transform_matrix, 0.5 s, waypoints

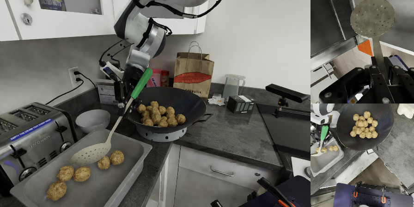R 456 272 245, -66 50 -56, 20 -60 -77, 17. Camera 47 362 492, 80 -39 -46, -44 -90 1
matrix: 0.721 0.196 -0.665 0.456 0.623 -0.604 0.497 0.272 -0.304 -0.773 -0.557 0.245; gripper: 0.017

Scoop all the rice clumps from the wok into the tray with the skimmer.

matrix: 0.805 0.376 -0.460 0.478 0.548 -0.768 0.332 0.159 -0.229 -0.519 -0.824 0.334; gripper: 0.000
